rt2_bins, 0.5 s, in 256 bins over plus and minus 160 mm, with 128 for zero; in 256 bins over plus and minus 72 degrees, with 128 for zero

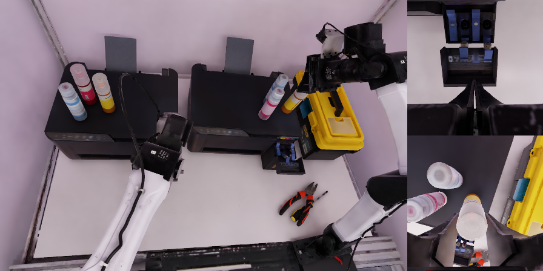R 431 -263 323, 64 7 -76, 10 -99 -1, 37. L 288 172 190, 49 -7 -87, -14 -99 0, 0. Camera 36 211 821, 46 -22 -86, -20 -97 15

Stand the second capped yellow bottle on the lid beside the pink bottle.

0 125 128 119 127 133 128 255 128 128 128 128 128 128 255
